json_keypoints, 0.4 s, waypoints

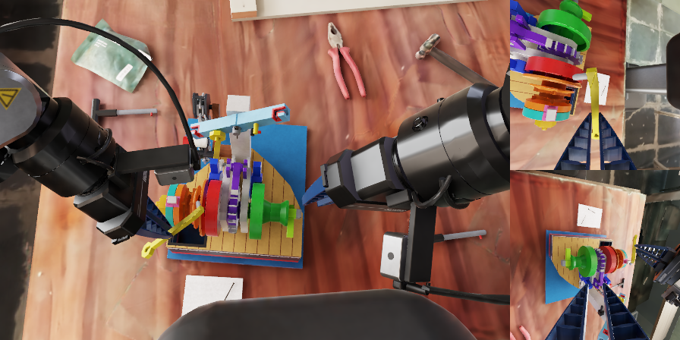R 280 -93 297, 4 52 -85, -3 85 52, 19. L 278 111 204, -29 -44 -85, -94 -5 35, 8. Camera 134 -7 775, 37 -3 -93, -7 -100 0
{"right": {"points": [275.2, -155.4, 399.6, 280.3, -109.6, 287.2, 278.9, -76.4, 307.3]}, "left": {"points": [313.2, 164.4, 305.8, 264.8, 110.6, 209.0, 291.4, 112.0, 199.1]}}

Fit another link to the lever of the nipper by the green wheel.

{"right": {"points": [277.4, -152.7, 401.7, 281.9, -107.5, 288.9, 280.8, -73.8, 309.2]}, "left": {"points": [291.7, 98.8, 318.3, 248.0, 17.2, 241.3, 260.6, 25.3, 228.1]}}
